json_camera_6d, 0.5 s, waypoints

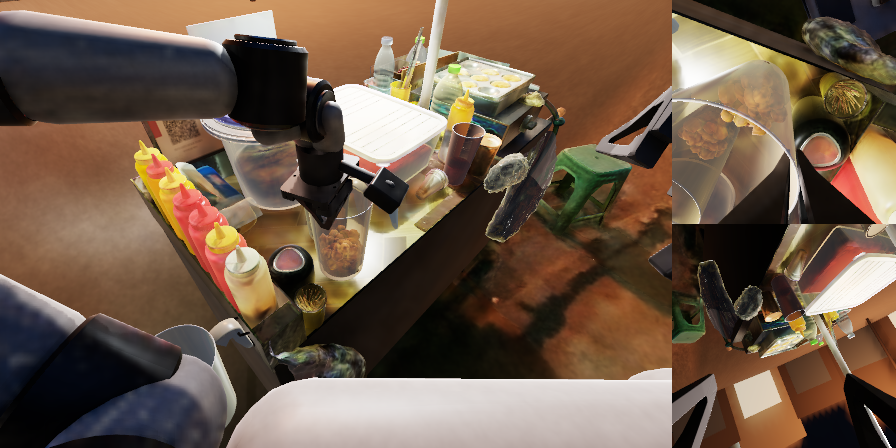R 312 -58 302, -1 -12 99, -88 -48 -6, 89. L -15 -4 452, 3 69 72, -44 66 -61, 4. Base. Camera 516, 0 -70 -71
{"right": {"position": [0.312, -0.058, 0.302], "rotation": [-0.484, 0.870, 0.097, -0.875, -0.480, -0.064], "gripper": 0.089}, "left": {"position": [-0.015, -0.004, 0.452], "rotation": [0.896, 0.298, -0.329, -0.442, 0.656, -0.611], "gripper": 0.004}, "base": [0.000, 0.000, 0.000]}

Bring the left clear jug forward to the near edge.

{"right": {"position": [0.312, -0.058, 0.301], "rotation": [-0.485, 0.869, 0.097, -0.875, -0.481, -0.062], "gripper": 0.089}, "left": {"position": [-0.014, 0.011, 0.467], "rotation": [0.896, 0.312, -0.317, -0.445, 0.655, -0.611], "gripper": 0.000}, "base": [0.000, 0.000, 0.001]}
